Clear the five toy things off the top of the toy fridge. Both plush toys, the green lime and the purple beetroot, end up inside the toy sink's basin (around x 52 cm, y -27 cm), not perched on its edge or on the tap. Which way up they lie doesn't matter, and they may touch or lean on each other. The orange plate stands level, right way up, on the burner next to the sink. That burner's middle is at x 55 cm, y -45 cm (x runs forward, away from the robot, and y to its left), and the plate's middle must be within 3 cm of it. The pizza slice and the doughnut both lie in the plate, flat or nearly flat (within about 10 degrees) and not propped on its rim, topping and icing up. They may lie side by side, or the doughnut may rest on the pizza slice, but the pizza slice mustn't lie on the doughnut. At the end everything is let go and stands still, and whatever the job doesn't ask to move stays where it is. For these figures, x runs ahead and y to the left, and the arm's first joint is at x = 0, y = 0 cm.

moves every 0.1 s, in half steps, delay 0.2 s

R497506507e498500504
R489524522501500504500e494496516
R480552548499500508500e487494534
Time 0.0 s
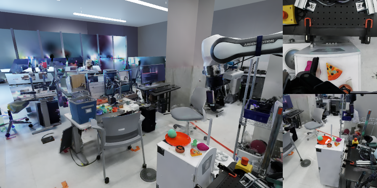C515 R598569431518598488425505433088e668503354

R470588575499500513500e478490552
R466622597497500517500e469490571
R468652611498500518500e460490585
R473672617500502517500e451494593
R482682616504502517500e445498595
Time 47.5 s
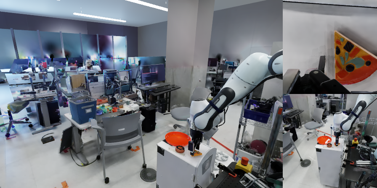C515 R585652460501600501433501426073e637508391

R499510496
R499504498
hold
hold
hold
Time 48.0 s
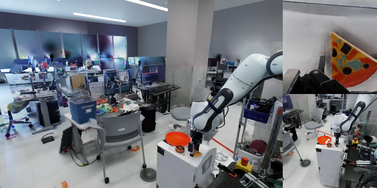C515 R584654459500600500434500425073e636508392

hold
R500498500500502500460
R500498500500502500460
R500498500500502500460
R500498500500500500460
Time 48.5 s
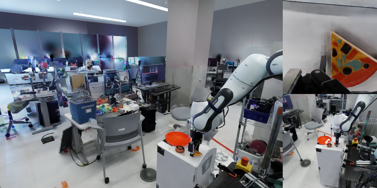C515 R584654459500600500434500425060e636508392

R500498500499500498460
R500498500499500498460
R500498500499500498460
hold
hold
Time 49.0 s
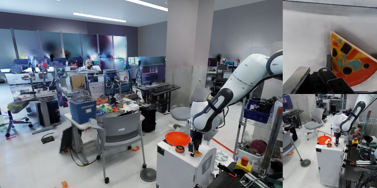C515 R584654459500600500434499425058e637508391

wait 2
R496464505499508498490
R492432513500516500490
R480418534502532499490
R471414552502544499490
R464440567502552496490
R457468577502556496490
R453494582501556494490
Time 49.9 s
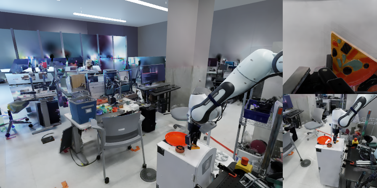C515 R580641465498600499421498438058e638507390

R449512587501558494490
R444520591499558496490
R440522592499558496490
R440528589498558497490
R444532581498554497490
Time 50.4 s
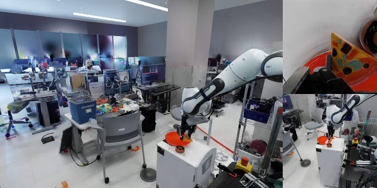C515 R571639481498600500404499472058e631512396

R455532564498542497490
R466540546499532496490
R476544529499524496490
R484546519500520497490
R488542514500518497490
